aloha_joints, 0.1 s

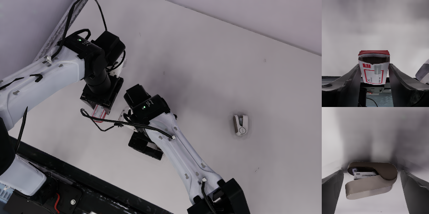R joints 55 142 123 -72 0 -37, 272 52 17, -1 -1 -100, 100 4 -1, 86. L joints -8 102 75 -64 0 -12, 279 259 80, -1 0 -100, 6 -100 0, 37. Camera 143 11 759, 29 12 -95, 40 -92 1
[-0.147, 1.783, 1.308, -1.121, -0.006, -0.201, 0.40, 0.960, 2.473, 2.144, -1.251, 0.001, -0.645, 0.92]

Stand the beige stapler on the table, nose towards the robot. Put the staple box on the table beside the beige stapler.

[-0.147, 1.783, 1.308, -1.121, -0.006, -0.201, 0.35, 0.960, 2.473, 2.144, -1.251, 0.003, -0.645, 0.94]
